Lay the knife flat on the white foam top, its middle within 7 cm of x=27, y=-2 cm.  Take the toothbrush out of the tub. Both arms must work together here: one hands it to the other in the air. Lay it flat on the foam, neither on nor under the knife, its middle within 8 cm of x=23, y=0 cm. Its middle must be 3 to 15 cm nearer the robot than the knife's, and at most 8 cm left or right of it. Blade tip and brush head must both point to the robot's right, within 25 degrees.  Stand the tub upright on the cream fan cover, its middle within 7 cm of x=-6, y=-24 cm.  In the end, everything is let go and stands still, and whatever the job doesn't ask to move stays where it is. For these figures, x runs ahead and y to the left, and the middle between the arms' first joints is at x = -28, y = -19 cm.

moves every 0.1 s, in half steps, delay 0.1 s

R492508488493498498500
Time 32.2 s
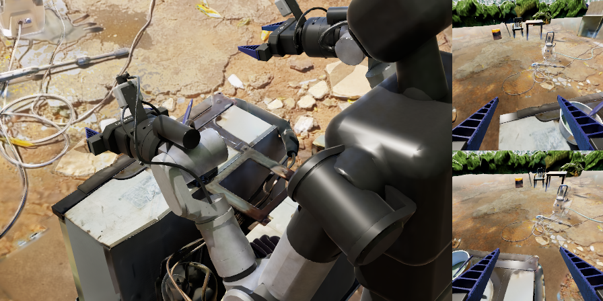C542 R513707581419527553555500584104e608729518 L441707504440525576578501562104e516732417

R484516480486496499500
R469526463470490500493e499484531
R461538452458486498493e495476545
R458542446456482494486
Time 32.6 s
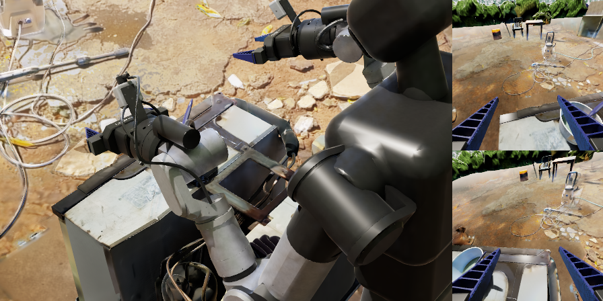C542 R508713574416537541549518585097e606727521 L441707504440525576578501562104e516732417

R453546440452482495489
R451546441451484497483
R450548440451484497488e478482520
R450548443451486497483e482480525
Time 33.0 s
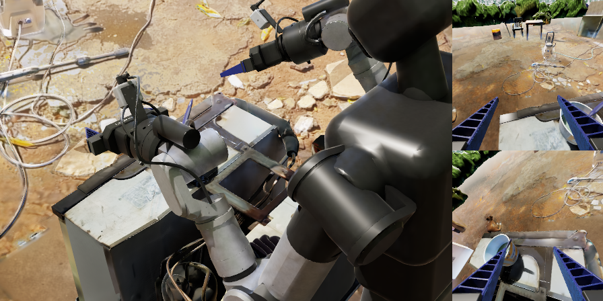C542 R497722560414549513539547579076e600723524 L441707504440525576578501562104e516732417

R451550444452484495489
R452546451455484495488
R453540461461488496493
R463528477475494496500e481480518
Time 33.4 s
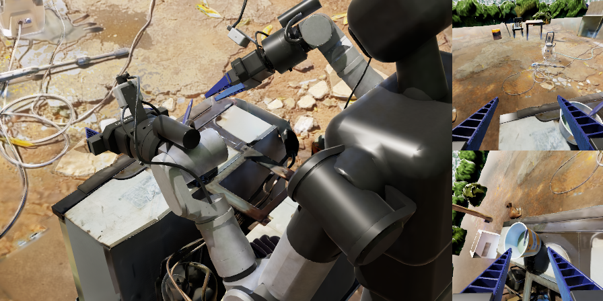C542 R488732550415552487533569564059e595720528 L441707504440525576578501562104e516732417

R471520489487496498500e494484520
R487512498
R497504500
hold
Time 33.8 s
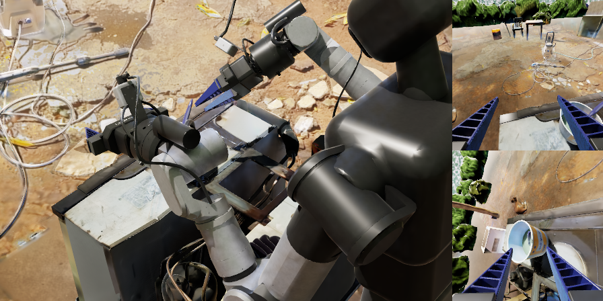C542 R484734548416551483532573561059e592717529 L441707504440525576578501562104e516732417

hold
R489504502500500500487
R477510502501500501487
R468516497500500500483
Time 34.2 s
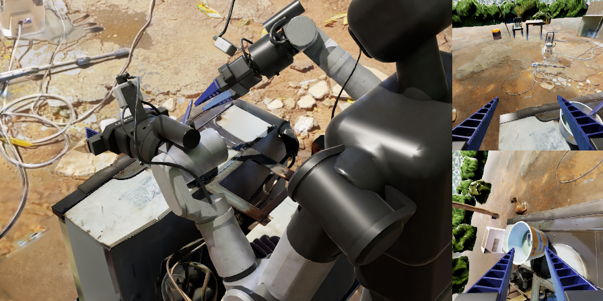C542 R483735549416551483532573561050e591717530 L441707504440525576578501562104e516732417

R465520494500500500489
R470514495500500500495e494488511
R480512494e502488514
R492508500500500500464
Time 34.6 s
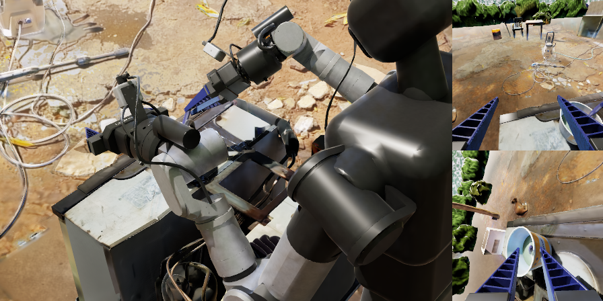C542 R476738548416551483532573561036e588715530 L441707504440525576578501562104e516732417

R496504498500500500464
R499502501500500500479
R499500499500500500494
R500500500500500500494
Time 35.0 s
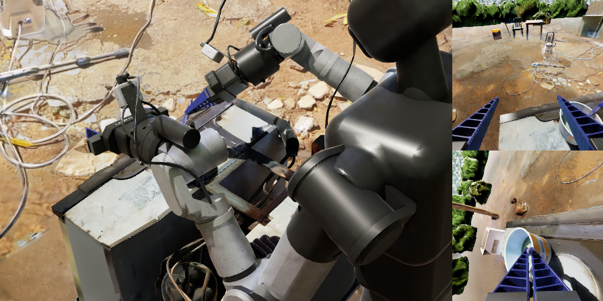C542 R475738548416551483532573561006e588714531 L441707504440525576578501562104e516732417

R500500500500500500495
R501480501 L514502495497504497490
R501460504 L529502490493508493490
R502424509500498500495 L545502481488514484486e449480463
R505402512500496497495 L559502478482520478491e428470460
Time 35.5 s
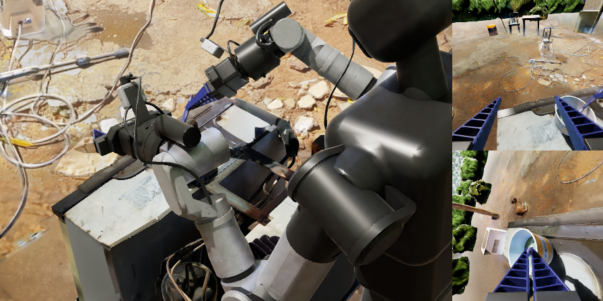C542 R476731548416552482533573560006e586709534 L447708502447533578582498557090e512730415

R504378507499488490495 L576502470478526477486
R506370500496478481495 L586502467478526474490
R513400458495474477495 L589500464480524475486
R520438416494474476495 L593500465480526475490e446460479
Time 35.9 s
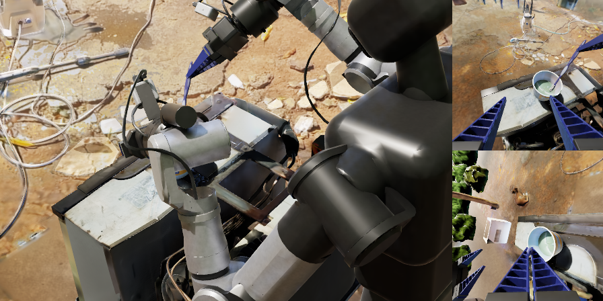C542 R478708545426561470533571563006e578694540 L466711495472555579591488541072e500723410

R523490386494470473495 L590504468480526475486e444454475
R520516378494470473495 L587510471475526476490
R521530385493470471495e468474483 L578510485477526475486
R520526397494470473495e468462483 L565512494480524475490e458454493
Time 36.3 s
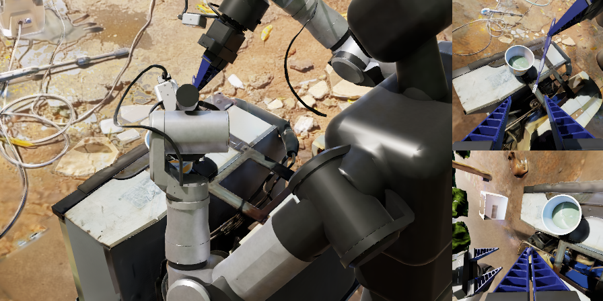C542 R483709520449571452532568566006e570686538 L485712490499570572594475525054e491715408

R515524431497480479495 L542514504485516484486e471464492
R511516447498486486495 L525512515490510490490
R505508473499494493495 L514508512495506494495
R502502490e500492503 L504502504e495492494
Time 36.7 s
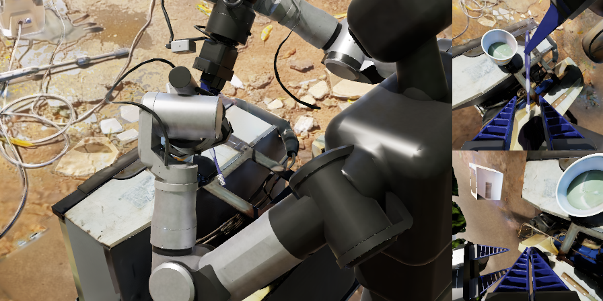C542 R486712509462575446532565568006e566682535 L492714492512575566593469519040e486710408

R500500500e504492507 Le496494490
hold
hold
hold
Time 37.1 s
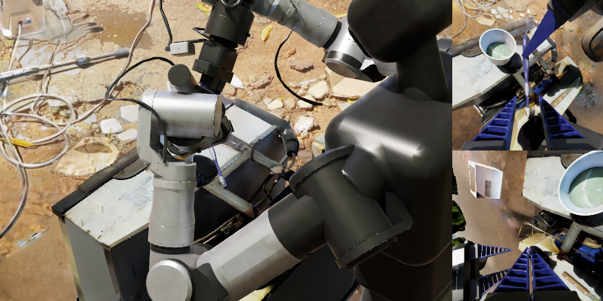C542 R486712509462575446532566568006e566681535 L492714492512575565593469519040e485709407

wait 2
L502512509
L502524517
L505534526500500500493e498496480
L505538528500500500493e494490473
L502534520
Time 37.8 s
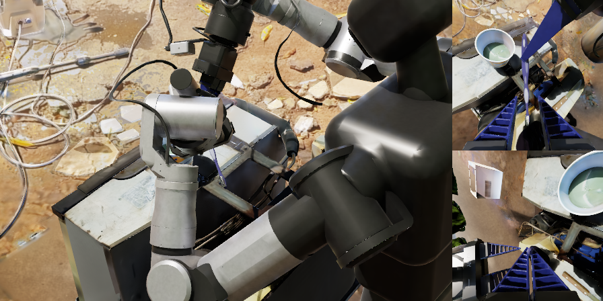C542 R486712509462575446532565568006e566681535 L493720497512574566593468519034e485709406

L502524514
L502510509501500501466e491486484
L501504504500500500466e485478478
L499502499500500500481
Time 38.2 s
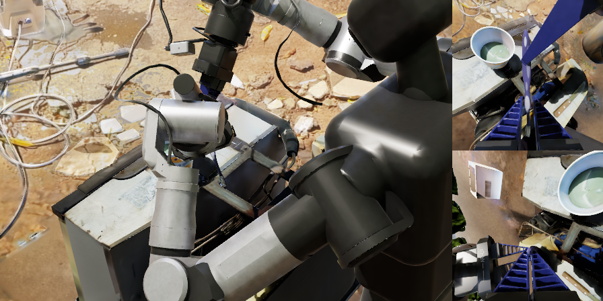C542 R486712509462575446532565568006e566681535 L493723499512574566593468519010e485708404

L500502500500500500491
L500500500500500500491
L500500500500502500491
hold
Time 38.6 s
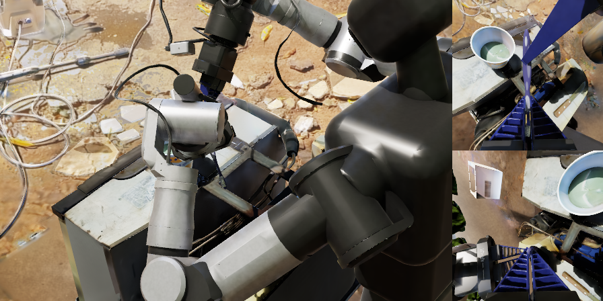C542 R486713509462575446533565568006e566681535 L493723499512574566593468519010e484707403

hold
hold
R500498500500500500529
R500498500500500500529
R505492506500500500521 L493504498
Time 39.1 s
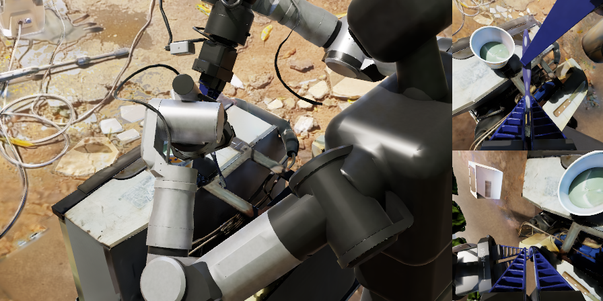C542 R485712509462575446532565568031e566680536 L493723499512574566593468519010e484706402

R508488512e512480519 L487508498e495488483
R511482520e515472522 L478512496499490499491e495490480
R512486530 L470520495496482496491
R505500541509502498500 L463526496493466487491
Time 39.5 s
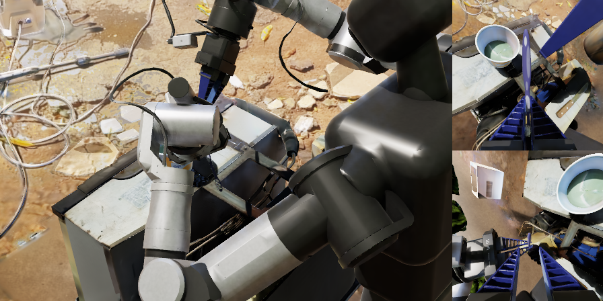C542 R487709513462575446532566568034e568677538 L489726498509575565591467525010e484706400

R499512552514504498500 L456530494491450481491
R492528553520508498500 L451534491488440478491
R488538552524510500500 L445538491487434477491
R485544546527508500506e508492509 L441540492487432474491
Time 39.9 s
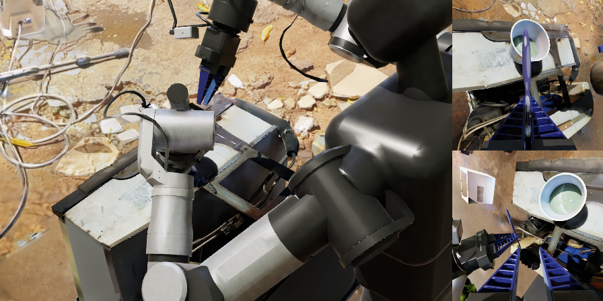C542 R486712522461581456535558574034e568675539 L479732497496579561570459558010e485707400

R487548545527510497506e507494507 L442540493487430474491e494494520
R487550545528510495500 L441542492485430475491e488488522
R484548539528508498500 L441542492487432477491
R483550535527508500500 L445546494487430474491
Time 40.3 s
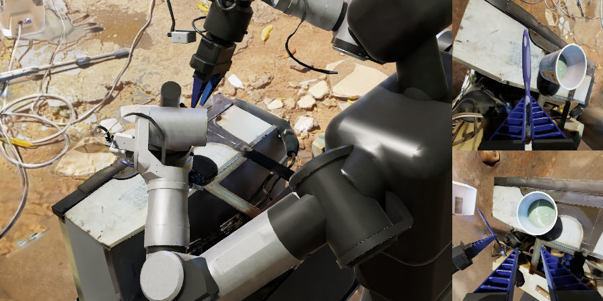C542 R482723533459589479543539581040e569675540 L465742494482588544515458589010e484707407

R485554533526508498500 L449550495487430474491
R489552532526508498500 L455556498485430475491e492486548
R491548525526508498500 L463560501485430475491e491482549
R494544517524506497505 L470556503487436477491
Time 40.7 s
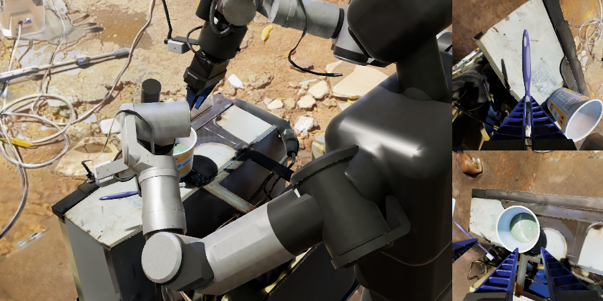C542 R479732541458591499549523584040e568677539 L455753493481595525459470586010e484707416

R497540508523506498505 L481552506488442478491
R500530503516504499500 L491542505491456484491
R502524496509500498500 L497534506495470488491
R500514497 L500524506497486494491e494488511
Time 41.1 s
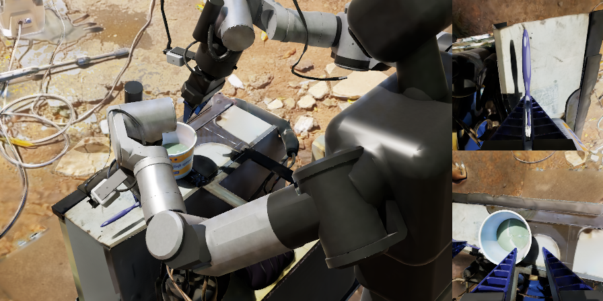C542 R479738542459591511552513585044e568680538 L453763494487598513430482569010e485706425

R500508497 L498516507e490486501
R500504500 L494510503
R500504500 L499510501
L500504503
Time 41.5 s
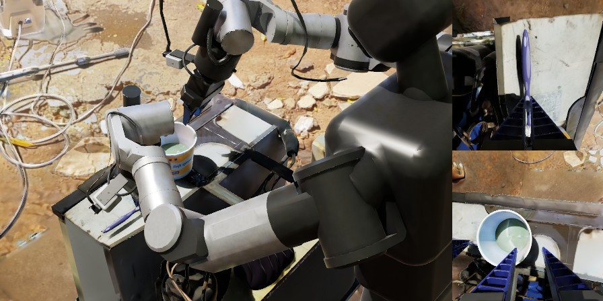C542 R478739542460591511552512585044e568680537 L452765495487598512429482568010e484705425

hold
hold
hold
L501500501500500500519
L501498501500500500519
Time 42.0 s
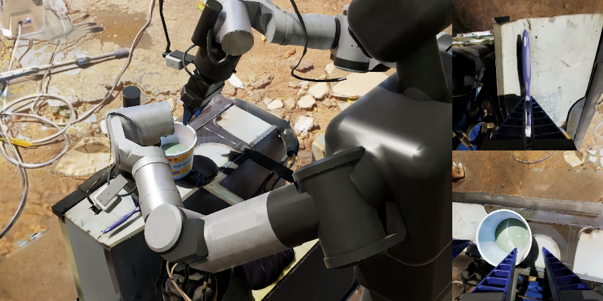C542 R478739542460591512552512585044e567680537 L452766495487598512428483568013e484704426

L501482499500500500514
L503466497
L514436492
L527416488501500499500e473462479
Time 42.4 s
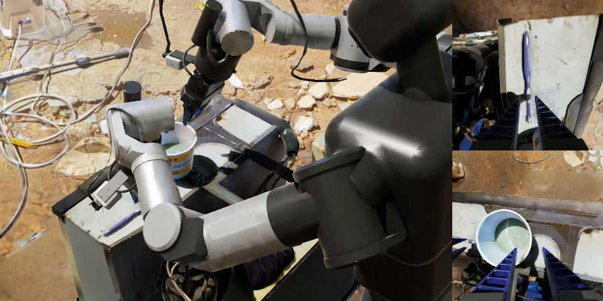C542 R478739542460591512552512585044e567680537 L454761494488599511428483568027e483703425

L561416484503502494500e473464468
L589426472500502494500
L613452469500504492511
L620468471503504492511
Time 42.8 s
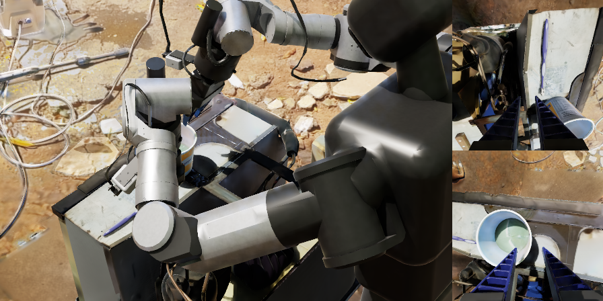C542 R478739542460591512552512585044e567680537 L472744489494599513427487567032e480699420

L626486474500504492513
L630492481500506492508e496494493
L630498494502506490512
L630502508502504490508
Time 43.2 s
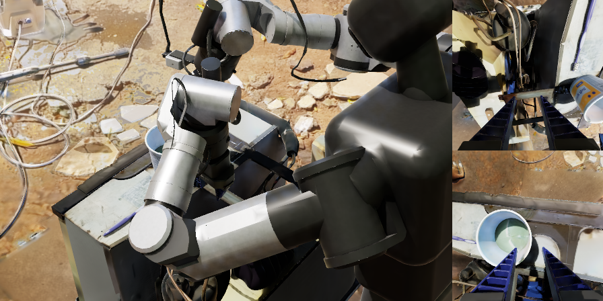C542 R478739542460591512552512585044e567680537 L498743486501599513427492568049e480699419

L632508519500504489511
L629512528502506490508e517504560
L625520535502504490512e522502565
L623524536502504490508
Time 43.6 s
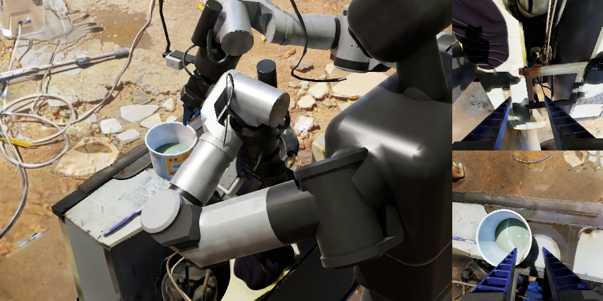C542 R478739542460591512552512585044e567680537 L526745491510598515428497569063e485702430

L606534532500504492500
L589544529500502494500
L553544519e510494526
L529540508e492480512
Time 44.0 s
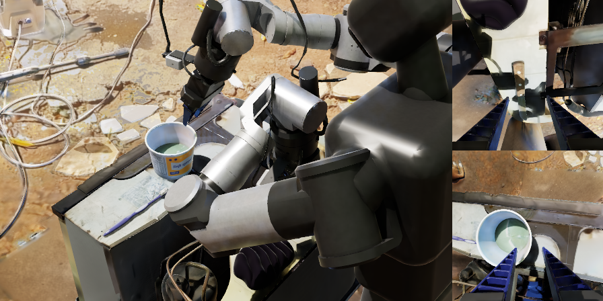C542 R478739542460591512552512585044e567680537 L543752497514598516428499570067e491706439

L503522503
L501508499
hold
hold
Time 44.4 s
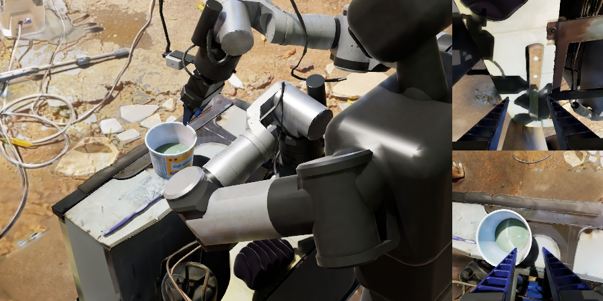C542 R478739542460591512552512585044e567680537 L545756498514598515429500570067e490704440

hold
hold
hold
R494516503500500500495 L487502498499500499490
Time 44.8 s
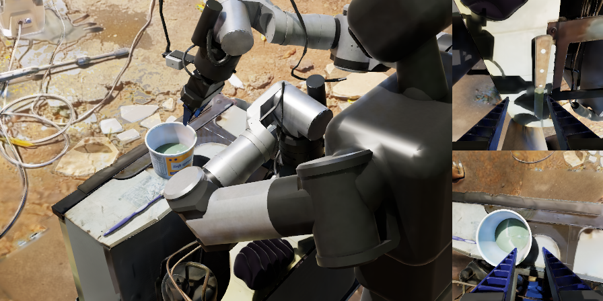C542 R478739542460591512552512585044e567680537 L545756498514598515429500570067e490704439

R486530505500500500495 L475504496499498499490
R483546508500500500491 L461510496500496500483
R478552509500502500494 L456514494500498500488e470478468
R486544508 L463526496500498500490e476484474
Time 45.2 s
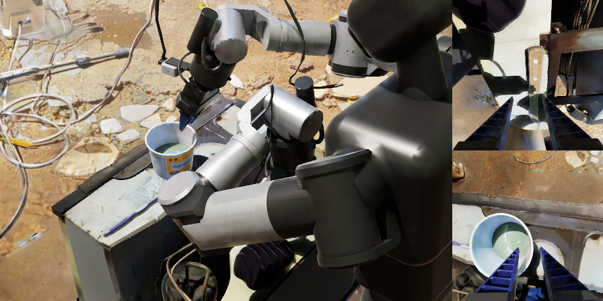C542 R474747543459590512551512585035e565682534 L539758497515598515427500569047e487703436

R490530507 L475536499500498500495
R494514505500500500466 L493534498
R496504501500500500466 L500524500
R497498500500500500480 L503512500500500500460
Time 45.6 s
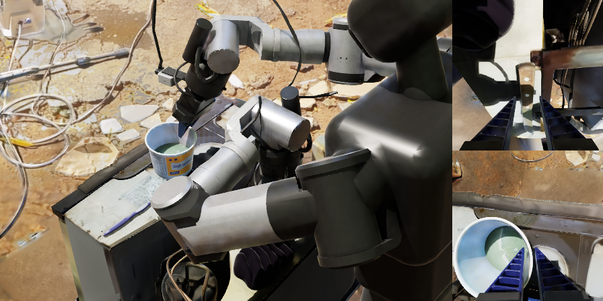C542 R473752544460591512552512585005e563683531 L536764498514598515427500568042e485702432

L503506500500502500460
L501502499500502500473
L501502499500500500479
L501502499500500500479
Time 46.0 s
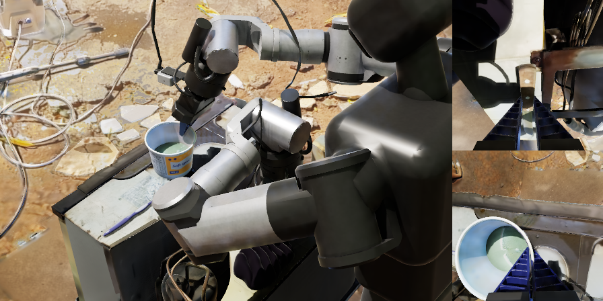C542 R473751544460591512552512585005e563683531 L536765498514598516427500568021e485702432

L501502499500500500479
R500484500 L500480497
R501470501 L500458497
R511448506500498503496 L470440482
R524434508500496503496 L441436459503500503490
R557446515500486503496 L413452439505500506490
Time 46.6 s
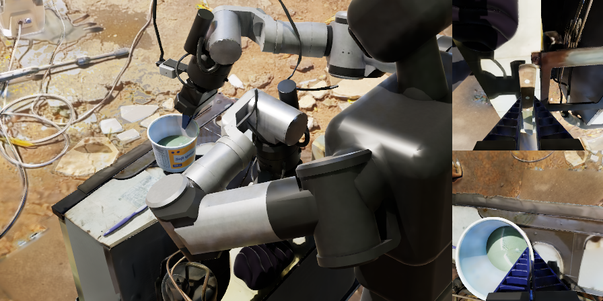C542 R476743545460591511551512585005e568681536 L530755493514598515427500568021e481697426

R584462517500478503496 L404470425507502505490
R604482524500470500496 L397486418505500506490
R603490517499464501496 L397492421505498506490
R608496501501466501496 L392496428505498506490
